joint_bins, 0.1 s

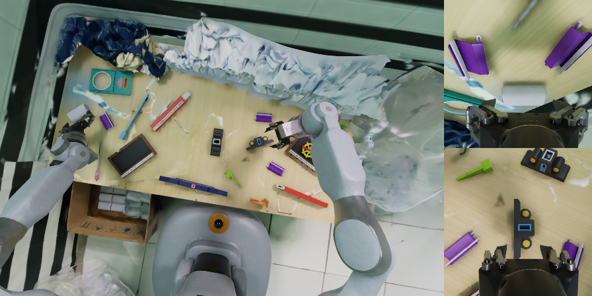R joints -150 -73 69 44 55 22 -67, 596 -153 51, -16 30 -94, 89 46 -1, 60. L joints 141 28 -60 -75 39 7 30, 571 660 42, 52 50 -69, -67 74 3, 101. Camera 473 15 987, 6 2 -100, 15 -99 -1

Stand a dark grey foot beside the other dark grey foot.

128 127 127 129 127 127 130 122 128 128 128 128 128 128 128 253
